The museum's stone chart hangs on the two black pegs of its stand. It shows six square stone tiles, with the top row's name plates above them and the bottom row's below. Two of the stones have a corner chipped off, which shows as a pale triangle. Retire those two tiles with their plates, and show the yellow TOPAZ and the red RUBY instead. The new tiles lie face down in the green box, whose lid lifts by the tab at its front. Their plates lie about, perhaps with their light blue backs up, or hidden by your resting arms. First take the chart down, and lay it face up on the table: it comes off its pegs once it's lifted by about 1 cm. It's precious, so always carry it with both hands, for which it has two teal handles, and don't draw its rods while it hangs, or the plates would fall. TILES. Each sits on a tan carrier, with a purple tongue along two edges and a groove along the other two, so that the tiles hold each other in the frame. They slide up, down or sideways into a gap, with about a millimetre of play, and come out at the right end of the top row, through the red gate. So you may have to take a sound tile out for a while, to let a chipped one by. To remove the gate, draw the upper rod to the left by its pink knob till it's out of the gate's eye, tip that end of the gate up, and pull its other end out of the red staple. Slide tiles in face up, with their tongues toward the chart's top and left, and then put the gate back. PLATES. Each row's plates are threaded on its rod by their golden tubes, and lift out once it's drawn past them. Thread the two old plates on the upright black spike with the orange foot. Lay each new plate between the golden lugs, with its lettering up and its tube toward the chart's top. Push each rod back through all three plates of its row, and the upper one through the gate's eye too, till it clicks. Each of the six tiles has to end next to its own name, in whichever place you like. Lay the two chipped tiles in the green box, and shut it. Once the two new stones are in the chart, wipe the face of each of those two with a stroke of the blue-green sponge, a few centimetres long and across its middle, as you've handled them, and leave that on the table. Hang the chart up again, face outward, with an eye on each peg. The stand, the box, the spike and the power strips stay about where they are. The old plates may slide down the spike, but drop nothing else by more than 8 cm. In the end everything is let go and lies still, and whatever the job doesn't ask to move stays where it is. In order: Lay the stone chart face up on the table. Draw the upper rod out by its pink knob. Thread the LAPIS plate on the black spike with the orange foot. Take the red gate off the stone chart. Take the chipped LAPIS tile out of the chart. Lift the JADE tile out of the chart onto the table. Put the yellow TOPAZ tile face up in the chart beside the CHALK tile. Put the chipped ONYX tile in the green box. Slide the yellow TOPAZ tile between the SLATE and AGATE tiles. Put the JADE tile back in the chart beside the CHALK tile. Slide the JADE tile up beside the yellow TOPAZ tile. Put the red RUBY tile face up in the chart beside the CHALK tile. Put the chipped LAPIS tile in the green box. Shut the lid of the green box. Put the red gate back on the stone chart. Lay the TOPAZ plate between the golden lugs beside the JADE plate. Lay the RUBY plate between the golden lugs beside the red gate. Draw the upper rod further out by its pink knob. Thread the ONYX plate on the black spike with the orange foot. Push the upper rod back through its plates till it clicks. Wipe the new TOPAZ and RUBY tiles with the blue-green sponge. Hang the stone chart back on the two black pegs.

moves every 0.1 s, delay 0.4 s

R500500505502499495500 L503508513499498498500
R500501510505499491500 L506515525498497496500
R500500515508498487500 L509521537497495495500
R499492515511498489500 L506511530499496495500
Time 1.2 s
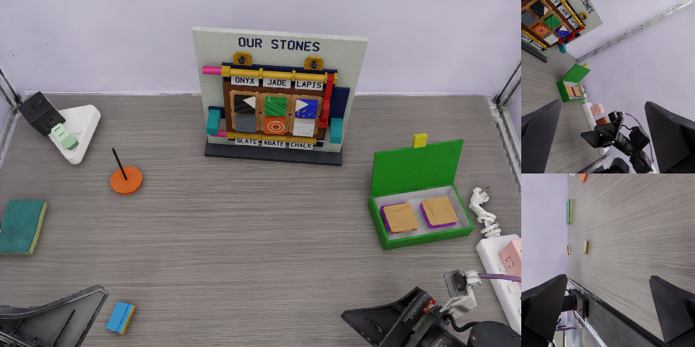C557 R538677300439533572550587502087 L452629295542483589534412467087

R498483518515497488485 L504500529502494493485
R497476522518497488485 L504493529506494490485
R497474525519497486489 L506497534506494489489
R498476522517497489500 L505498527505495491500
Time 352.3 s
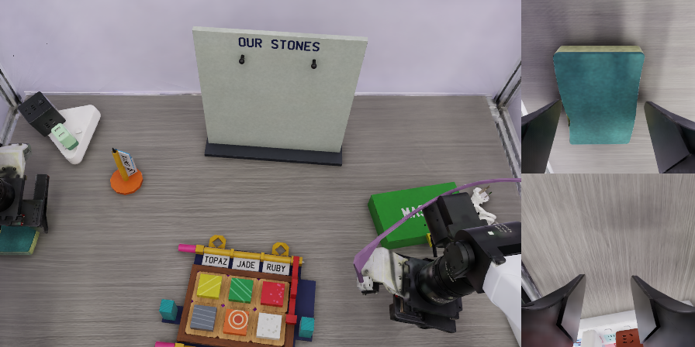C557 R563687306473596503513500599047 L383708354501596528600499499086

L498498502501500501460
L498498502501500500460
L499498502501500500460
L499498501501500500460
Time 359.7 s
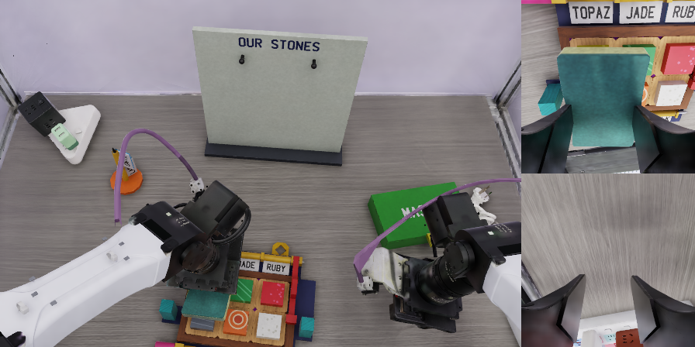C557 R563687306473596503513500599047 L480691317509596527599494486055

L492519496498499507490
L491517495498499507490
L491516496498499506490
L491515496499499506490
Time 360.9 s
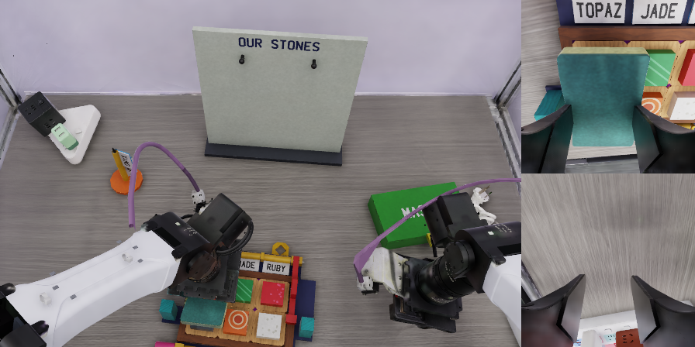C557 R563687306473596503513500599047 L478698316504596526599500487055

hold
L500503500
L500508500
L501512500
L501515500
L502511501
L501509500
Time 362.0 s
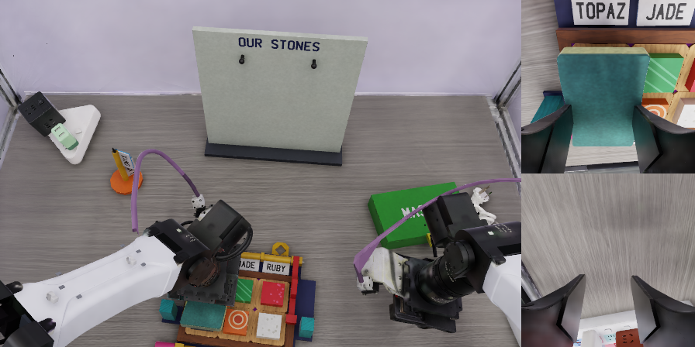C557 R563687306473596503513500599047 L478701316504596527599500487055

L502502516
L504499521
L505498524
L504499525
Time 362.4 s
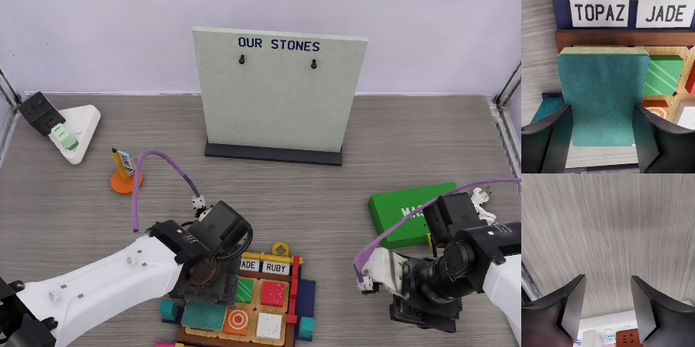C557 R563687306473596503513500599047 L478702316504596527599500487055

L503499525
L503499525
L503499524
L503499523
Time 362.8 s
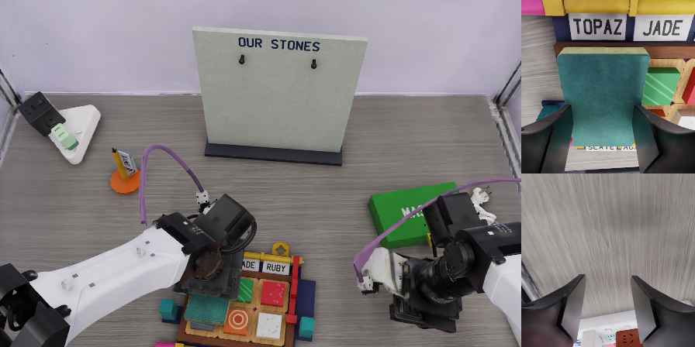C557 R563687306473596503513500599047 L479702320503596526599500487055

L503499520
L502499516
L502499515
L502497515
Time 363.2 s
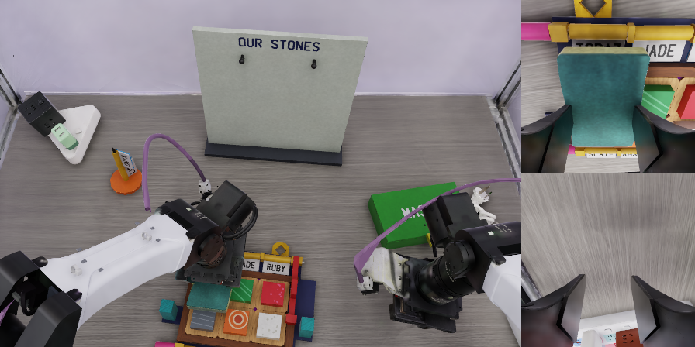C557 R563687306473596503513500599047 L480702325503596526599500487055

L502497518
L502497518
L502498516
L502498512
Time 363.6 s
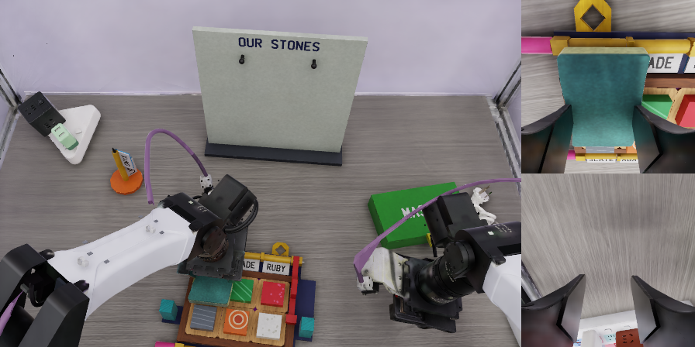C557 R563687306473596503513500599047 L480703327503597526599501487055

L501498509
L501497508
L501497508
L501497508
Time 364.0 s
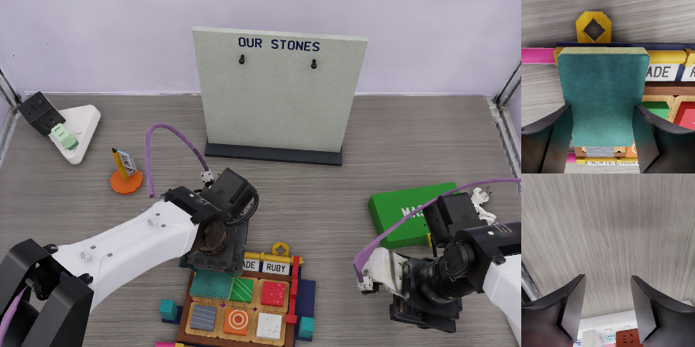C557 R563687306473596503513500599047 L480703330503596526599500487055

L501498507
L501499504
hold
hold
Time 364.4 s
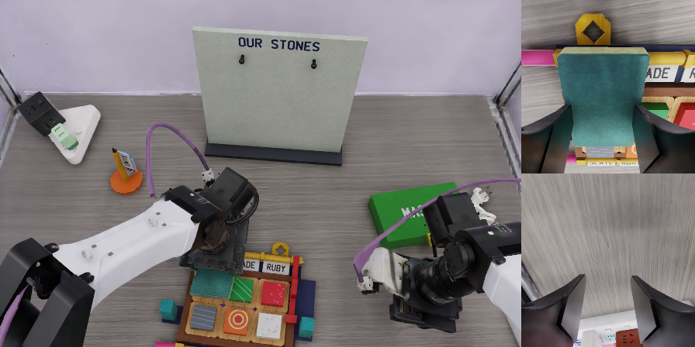C557 R563687306473596503513500599047 L480703331504596527599500487055

hold
hold
L500493500
L500487500
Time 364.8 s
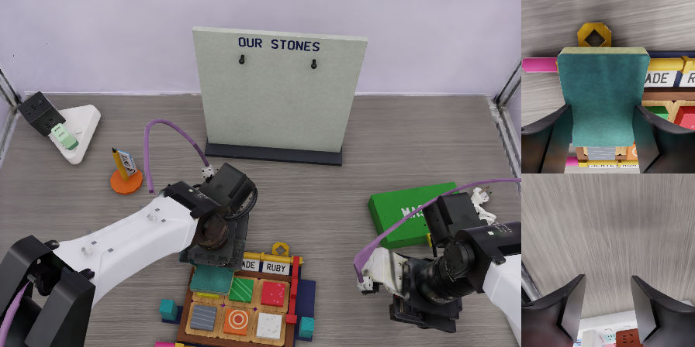C557 R563687306473596503513500599047 L480703332504596527599500486055

L500483500
L498482498
L497484495
L496485494
L506481485
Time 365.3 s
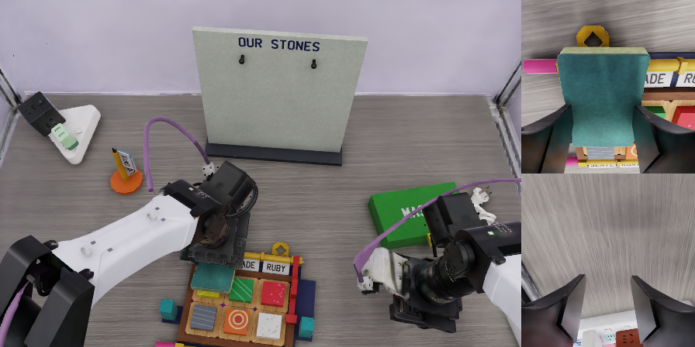C557 R563687306473596503513500599047 L481700334505596528599499486055

L517477477
L517478477
L524480471
L526482469
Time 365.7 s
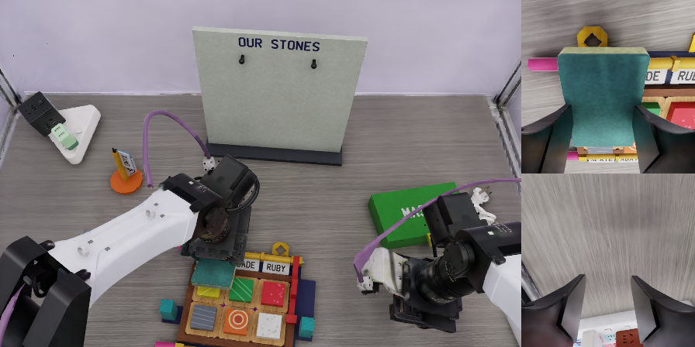C557 R563687306473596503513500599047 L481698333504596527599500486055

L525483470501496500490
L528484470501496500490
L525486473501495500490
L521489476501494501490
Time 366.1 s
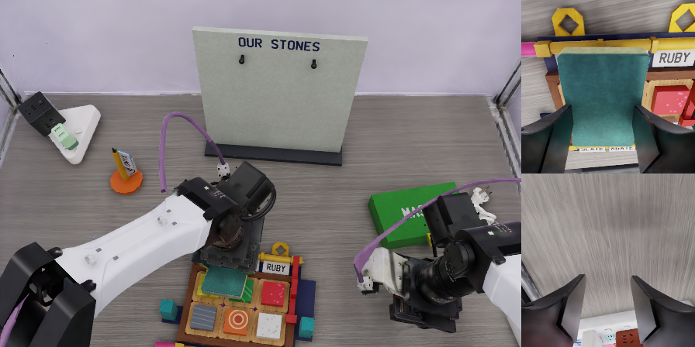C557 R563687306473596503513500599047 L488697327504597525599500483055

L511493482501494502490
L507499485501495502490
L504504487500495503490
L504506487500495503490
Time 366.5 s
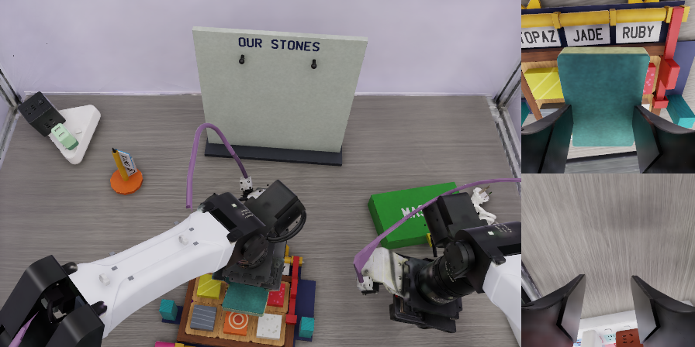C557 R563687306473596503513500599047 L499693318507596525598498482055

L505507487500496503490
L503505489500497503490
L500506493501497502490
L498507496501497502490
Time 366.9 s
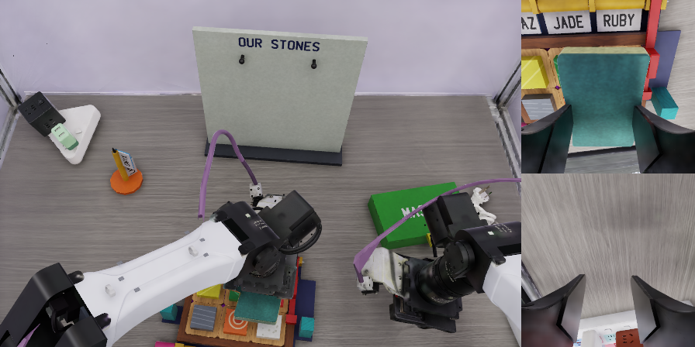C557 R563687306473596503513500599047 L502693316507596526599498484055

L497510497501497502490
L496513497501497503490
L496513496500497503490
L494512495500497503490
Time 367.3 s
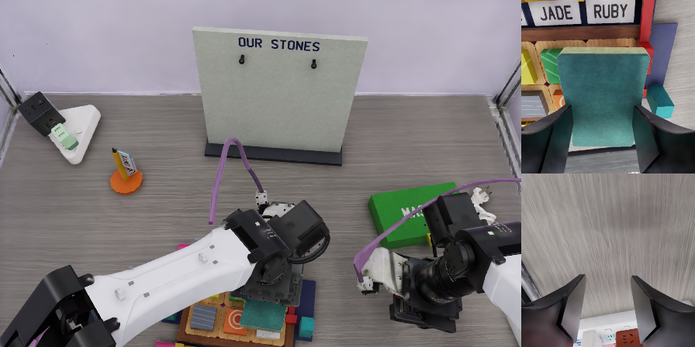C557 R563687306473596503513500599047 L504694314506597525599498484055

L494510494500497503490
L494508494500497503490
L494507494500497503490
L494507495500497503490
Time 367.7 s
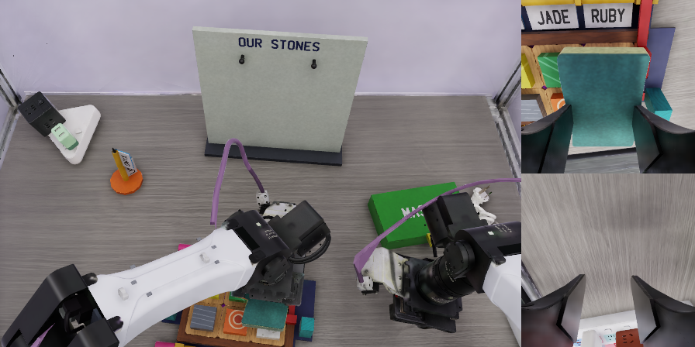C557 R563687306473596503513500599047 L504696314506596526599498484055

L495506495500498503490
L497503497
L498501498
L498500499
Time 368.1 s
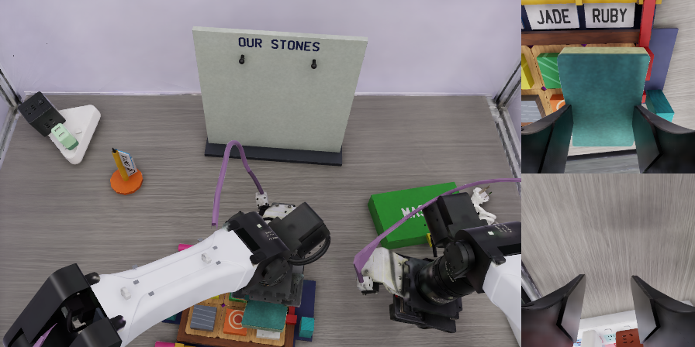C557 R563687306473596503513500599047 L503697314505597526599499486055

hold
hold
hold
hold
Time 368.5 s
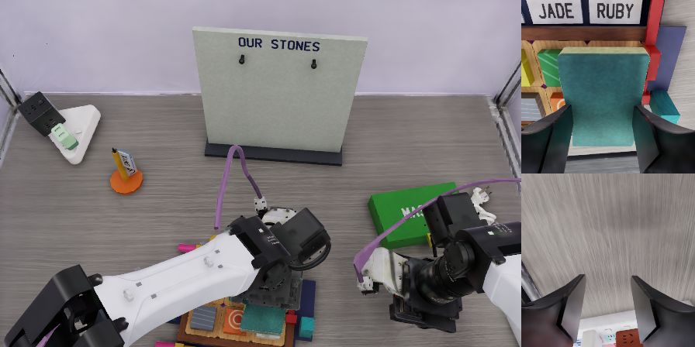C557 R563687306473596503513500599047 L503698313503597526599500487055

L500503500
L500508500
L500512500
L500515500
L501512502
L503508502
L503504503
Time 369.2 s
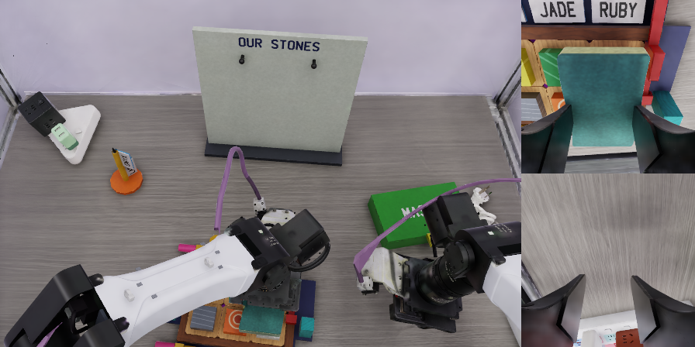C557 R563687306473596503513500599047 L502699313502597526599501487055

L503503503
L503503508
L503503513
L504502517
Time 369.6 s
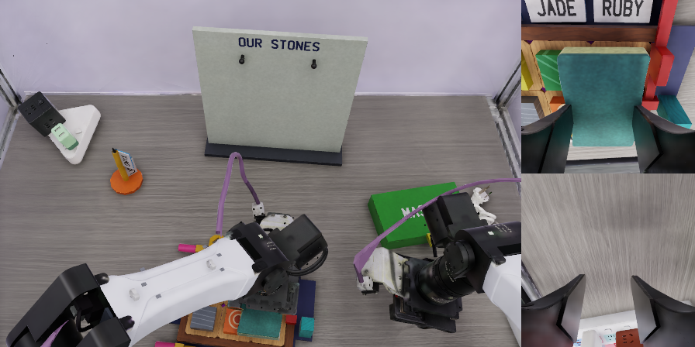C557 R563687306473596503513500599047 L502701313502597526599501487055

L506499521
L505499525
L505499526
L505499527
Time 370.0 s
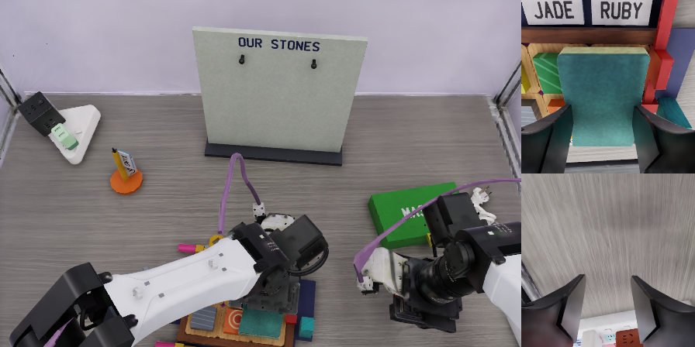C557 R563687306473596503513500599047 L502702313502597525599501487055

L505499526
L504500519
L504500517
L504500516
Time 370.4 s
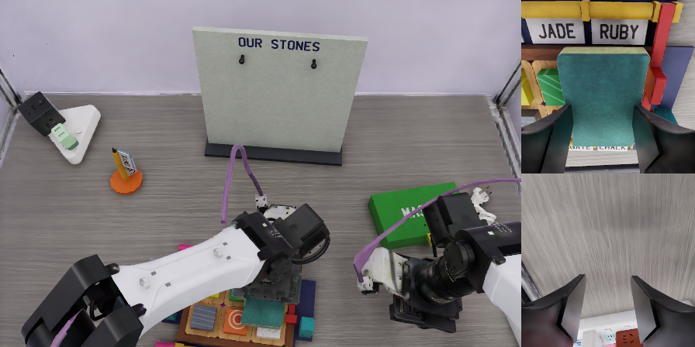C557 R563687306473596503513500599047 L503702319502597526599502488055

L504499517
L503499515
L503499514
L503499514
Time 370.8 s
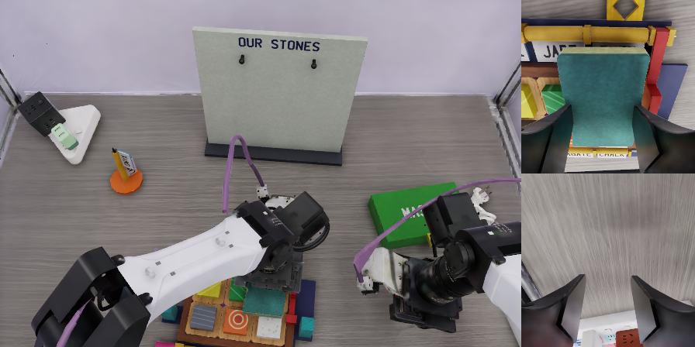C557 R563687306473596503513500599047 L504702323502597526599502488055

L503499515
L502499515
L501499512
L500499509
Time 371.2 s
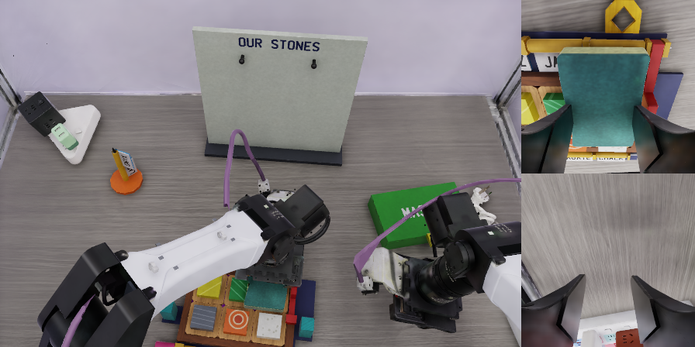C557 R563687306473596503513500599047 L505702325502597526599501488055

L500499507
L500499506
L501498506
L501499506
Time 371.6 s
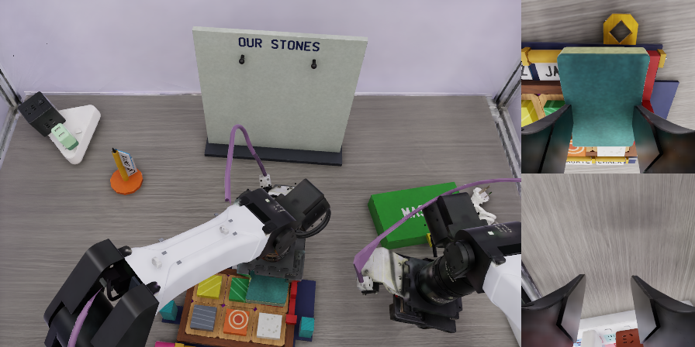C557 R563687306473596503513500599047 L505703327502596526599501488055

L501498505
L500499503
hold
hold
hold
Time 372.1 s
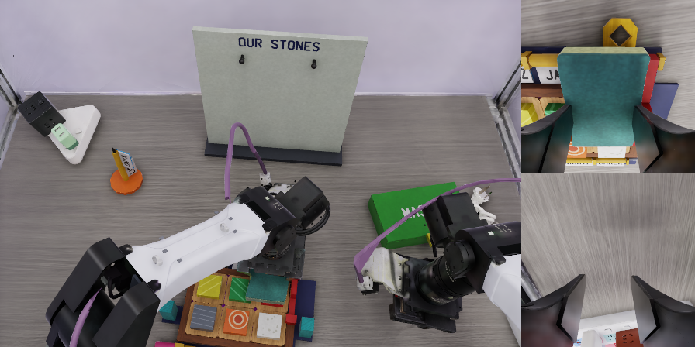C557 R563687306473596503513500599047 L505703328503597526599501487055

hold
L501492499
L501485499
L498485484
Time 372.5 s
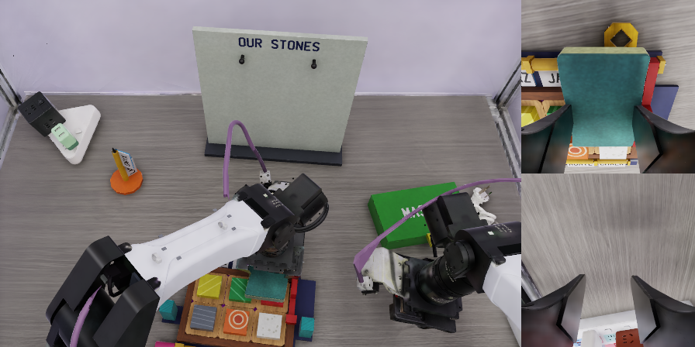C557 R563687306473596503513500599047 L505703329503597526599500486055

L496488469501500499490
L494492467
L496489461502499498490
L499488460503498497490
L498492466503497497490
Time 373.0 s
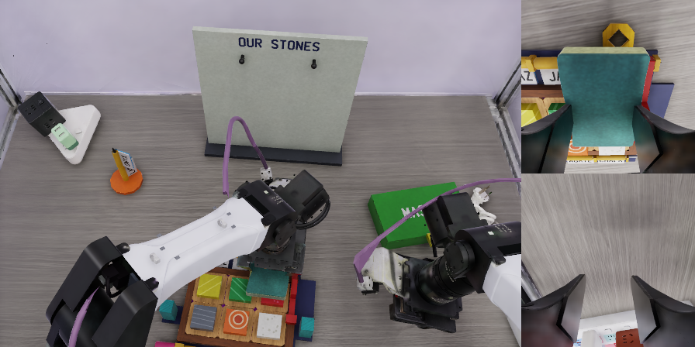C557 R563687306473596503513500599047 L504702328502597525599501486055

L500491479504496497490
L503489494505496496490
L502495500505496497490
L500500500504496498490
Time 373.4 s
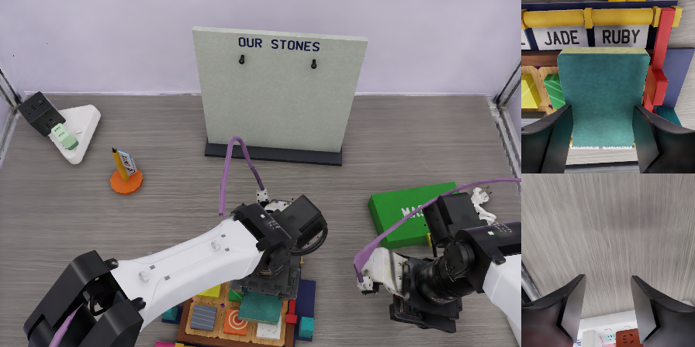C557 R563687306473596503513500599047 L502701315501597523599503484055

L499504500504497498490
L500506500504497498490
L500504500504497498490
L500501500504497498490
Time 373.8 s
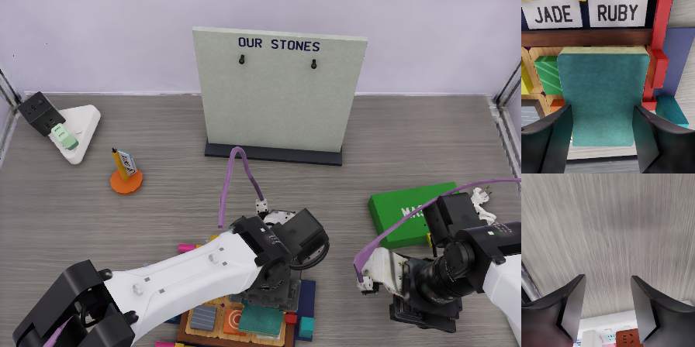C557 R563687306473596503513500599047 L502701313503597524599501485055

L500500500503497499490
L500500500503497499490
L500500505503497499490
L501500510503497499490
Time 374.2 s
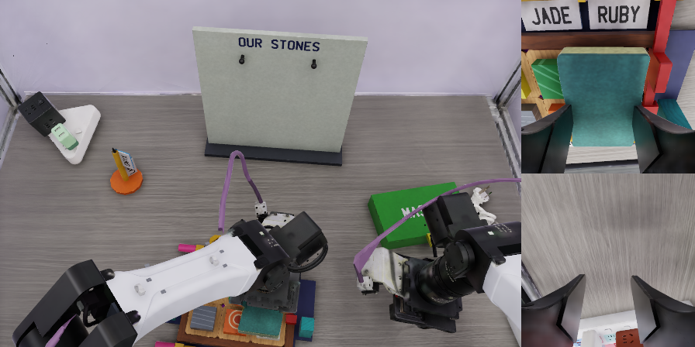C557 R563687306473596503513500599047 L502703313503597524599501485055

L501500515503497499490
L503500517503498499490
L504500522503498499490
L504500525503499499490
L504501525
L502502523
L502503520
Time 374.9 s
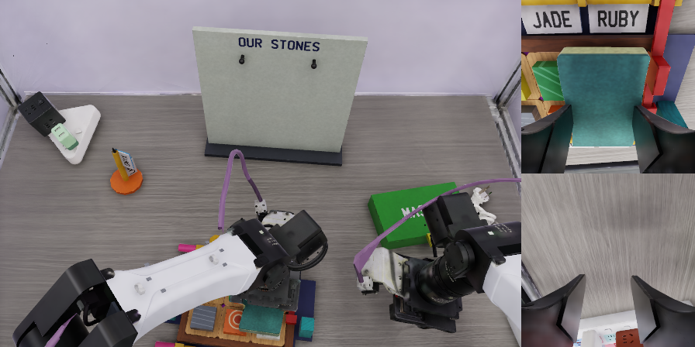C557 R563687306473596503513500599047 L503702315504597525599500486055

L501502518
L500502515
L499502513
L499502512
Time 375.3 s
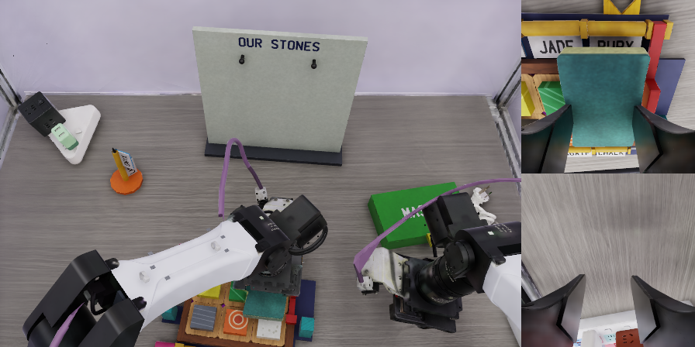C557 R563687306473596503513500599047 L504702322505596527599499487055

L499502512
L499502510
L499502507
L498502504
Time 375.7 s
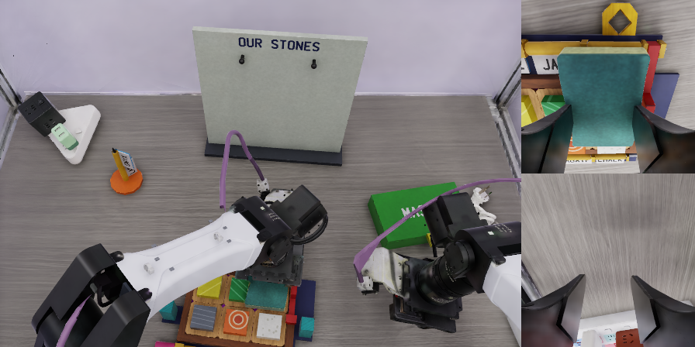C557 R563687306473596503513500599047 L505702326505596528599499487055

L498502503
L498502502
L498501502
L498501502
